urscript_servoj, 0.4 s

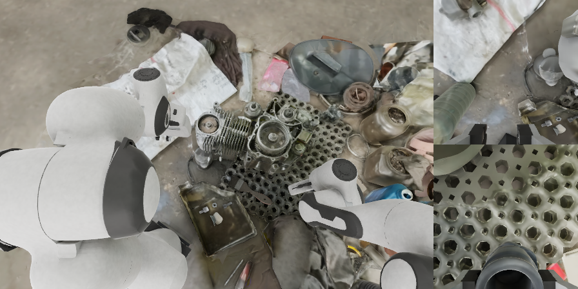R joints 7 44 13 -121 -30 163 40, 499 -55 98, 1 1 -100, 76 -65 0, 46. L joints 13 2 21 -152 0 139 49, 303 476 254, -23 -13 -97, 49 -87 0, 26. Camera 145 140 1113, 27 18 -95, 57 -82 0
servoj([0.1137, 0.7630, 0.2223, -2.1189, -0.5285, 2.8485, 0.7011]) # right
rq_move(105) # right
servoj([0.2190, 0.0424, 0.3643, -2.6531, 0.0036, 2.4313, 0.8616]) # left
rq_move(169) # left

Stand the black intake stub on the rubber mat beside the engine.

servoj([0.0954, 0.9052, 0.2272, -1.9412, -0.5411, 2.7900, 0.5966]) # right
rq_move(139) # right
rq_move(166) # left
